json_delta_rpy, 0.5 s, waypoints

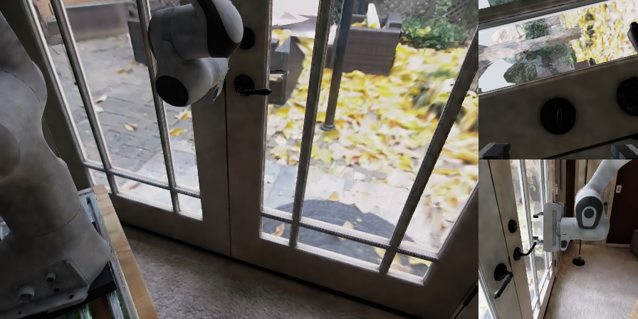R 488 224 308, 80 61 0, -16 20 -97, 78. Camera 81 -498 560, 42 69 -59, 85 -52 -1

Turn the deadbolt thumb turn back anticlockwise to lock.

{"done": true}
